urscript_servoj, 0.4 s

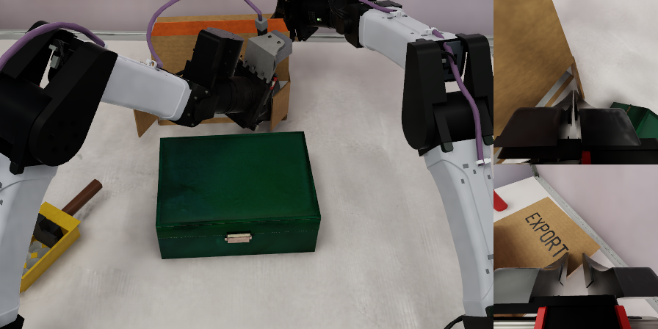R joints 13 151 132 -2 -40 -16, 644 -51 115, 55 79 -28, 83 -56 3, 30. L joints -35 127 82 15 12 7, 471 -42 49, 59 -64 -49, -73 -68 0, 0. Camera -246 -5 699, 67 0 -74, 1 -100 1
servoj([0.2200, 2.6361, 2.2951, -0.0403, -0.7016, -0.2820]) # right
rq_move(163) # right
servoj([-0.6192, 2.2162, 1.4285, 0.2532, 0.2077, 0.1226]) # left
rq_move(255) # left

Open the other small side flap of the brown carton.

servoj([0.2195, 2.6454, 2.3043, -0.0622, -0.7007, -0.2853]) # right
rq_move(164) # right
servoj([-0.7246, 2.1917, 1.5221, 0.0958, -0.0399, -0.0396]) # left
